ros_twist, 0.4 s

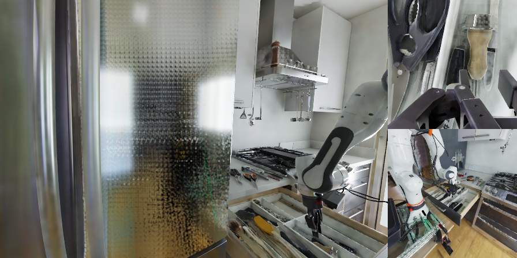R 363 -29 -80, -20 -7 -98, -27 96 -2, 35. Camera -46 730 429, 93 -35 -9, -35 -94 3

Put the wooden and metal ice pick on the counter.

twist: {linear: {x: -0.050, y: -0.014, z: -0.053}, angular: {x: 0.01, y: 0.02, z: -0.02}}
gripper: {position: 0.035}
